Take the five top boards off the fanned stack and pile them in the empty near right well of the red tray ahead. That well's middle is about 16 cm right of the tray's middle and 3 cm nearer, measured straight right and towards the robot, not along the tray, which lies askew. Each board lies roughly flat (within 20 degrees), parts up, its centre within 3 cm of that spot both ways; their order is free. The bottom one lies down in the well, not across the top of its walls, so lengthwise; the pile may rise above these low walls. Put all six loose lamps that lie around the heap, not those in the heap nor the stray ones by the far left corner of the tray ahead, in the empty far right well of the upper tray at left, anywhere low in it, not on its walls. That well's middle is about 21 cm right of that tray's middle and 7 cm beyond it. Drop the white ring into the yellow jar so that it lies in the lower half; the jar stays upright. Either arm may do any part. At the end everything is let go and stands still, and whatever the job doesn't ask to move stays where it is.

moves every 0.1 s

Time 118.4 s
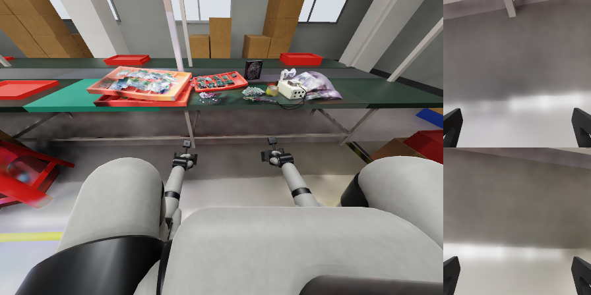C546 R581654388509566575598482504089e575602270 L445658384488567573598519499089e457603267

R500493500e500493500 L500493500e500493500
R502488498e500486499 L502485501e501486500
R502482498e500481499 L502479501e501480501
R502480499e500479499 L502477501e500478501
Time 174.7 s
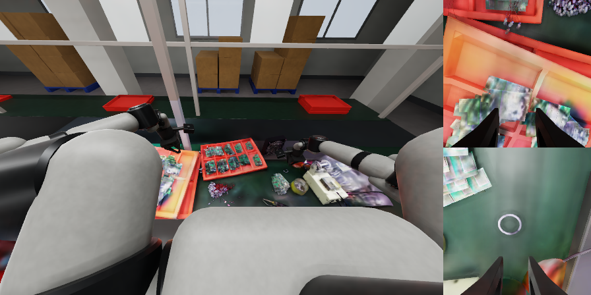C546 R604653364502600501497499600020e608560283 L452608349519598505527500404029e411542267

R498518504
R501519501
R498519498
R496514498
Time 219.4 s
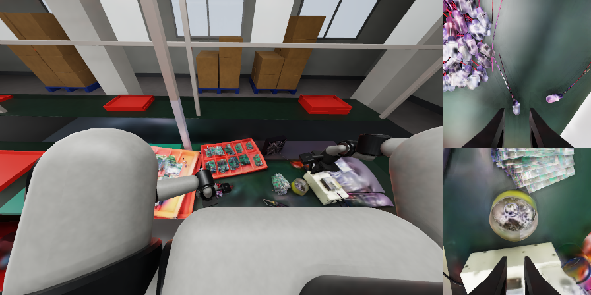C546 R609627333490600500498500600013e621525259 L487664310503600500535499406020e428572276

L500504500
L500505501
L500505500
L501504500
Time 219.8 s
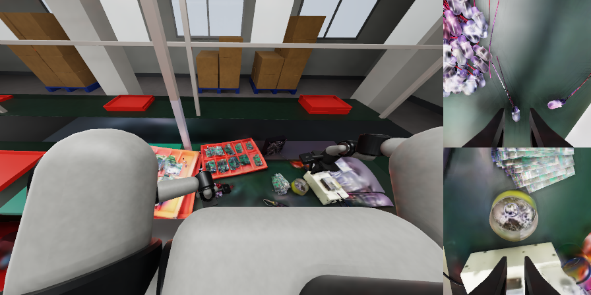C546 R609627333490600500498500600013e621525259 L487666310503600501535499406020e429573276

L501503500
hold
L500501500
L500501501501500500486
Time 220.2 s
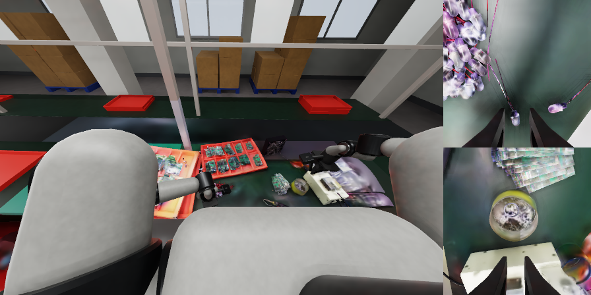C546 R609627333490600500498500600013e621525259 L487667310504600501534499406016e429574276

L500501500501500500486
L500500500500499500494e501496504
Le501495505
hold
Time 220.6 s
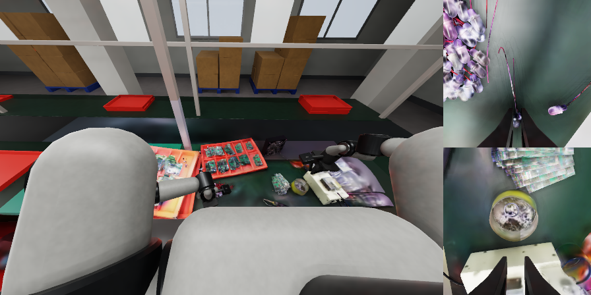C546 R609627333490600500498500600013e621525259 L487667310504600501535499406007e429573277

L499499502
hold
hold
hold
hold
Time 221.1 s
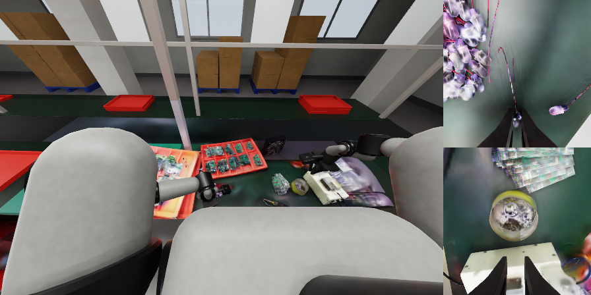C546 R609627333490600500498500600013e621525259 L487667310504600501535500406007e429573277

hold
L500489500
L500479500
L499461503501501500500
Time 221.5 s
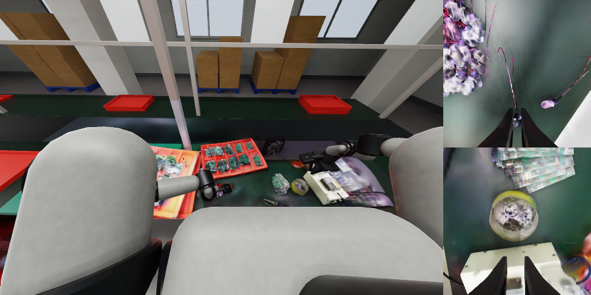C546 R609627333490600500498500600013e621525259 L488663309504600500535499406007e428570277

L494450507502500501500
L481453525504500502500
L470463538504500502500
L462472545503500502500
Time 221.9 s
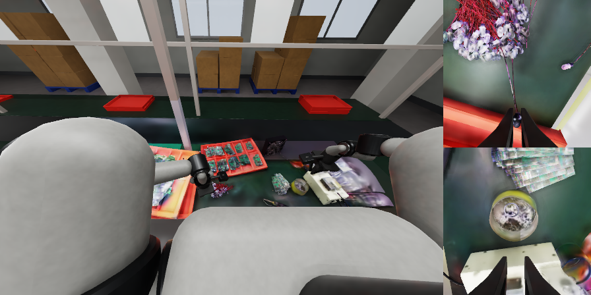C546 R609627333490600500498500600013e621525259 L482647319504600503535502406006e423558279

L460476548504499502500
L459480550504500502500
L460484548503500502500
L459488551503500502500
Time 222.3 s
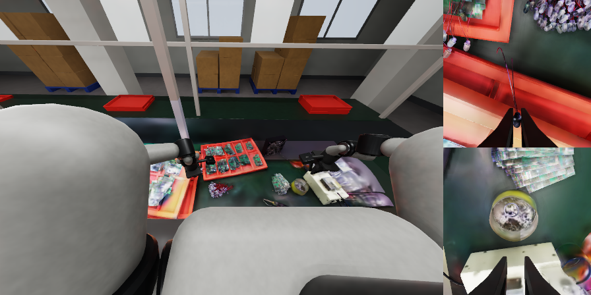C546 R609627333490600500498500600013e621525259 L466641338502600507535506406006e422547281

L461492550
L462495549502500501500
L467496549
L472498542502501500500
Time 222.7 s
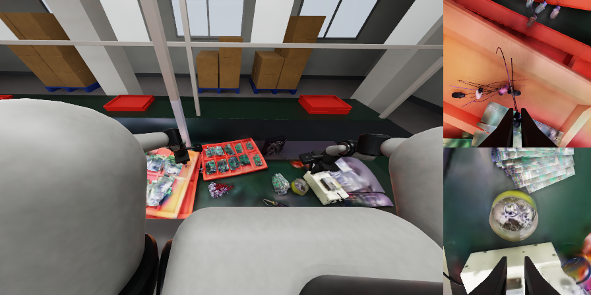C546 R609627333490600500498500600013e621525259 L449640357501600510536509407006e424545284

L475499537
L486509523501501500500
L494518513
L502522503
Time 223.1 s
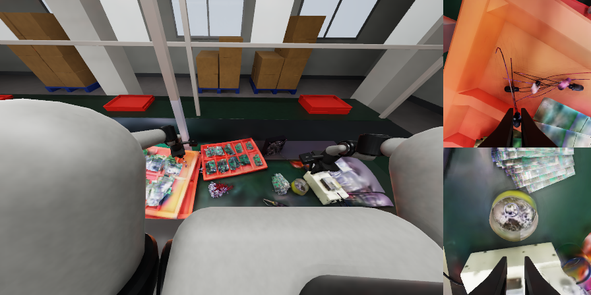C546 R609627333490600500498500600013e621525259 L443644367501599512536511407006e427548288

L503521498
L503510499500500501508
L501502502501500501508
L501499502501501500506
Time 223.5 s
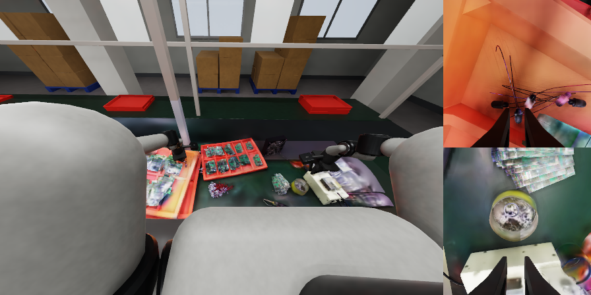C546 R609627333490600500498500600013e621525259 L443648366500599511536510407012e428551288

hold
hold
hold
hold
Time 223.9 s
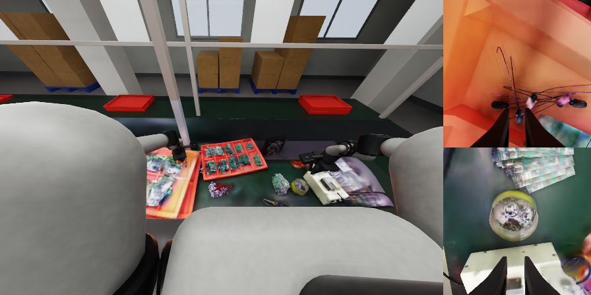C546 R609627333490600500498500600013e621525259 L443648366501599511535511407013e428551288

hold
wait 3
L503483496500504500500
L506466492499508501500
L516470478499514501508
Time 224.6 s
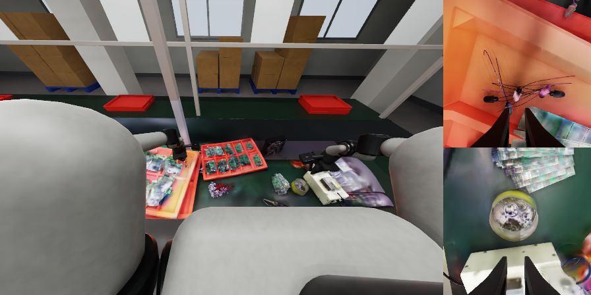C546 R609627333490600500498500600013e621525259 L447642364501599511526510404014e426547286

L524484467499518501508
L532498454497519501505
L533501450497518501500
L534496454500518501500
